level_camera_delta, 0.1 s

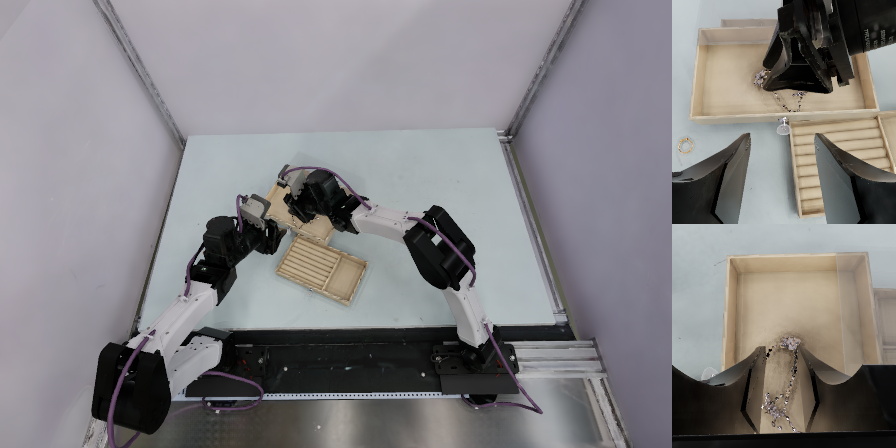R -146 859 572, -76 46 46, 48 -9 87, 26. L -183 814 482, 49 32 81, 86 -1 -51, 52. Camera 972, -3 86 51, 100 3 0

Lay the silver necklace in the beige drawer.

R513499492494501489476 L500500500500500500501
